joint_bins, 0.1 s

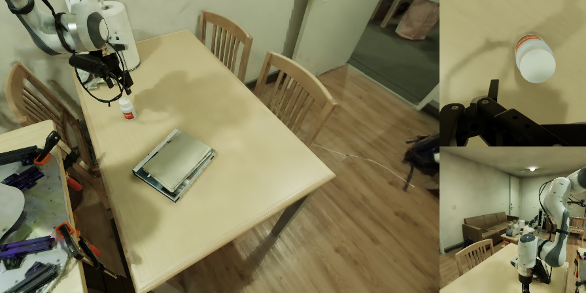R joints 26 40 17 -121 -32 157 36, 383 394 144, 0 -1 -100, -55 84 -1, 85. Camera 348 -430 722, 32 52 -79, 86 -51 1

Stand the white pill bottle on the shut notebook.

130 133 125 130 126 131 130 247
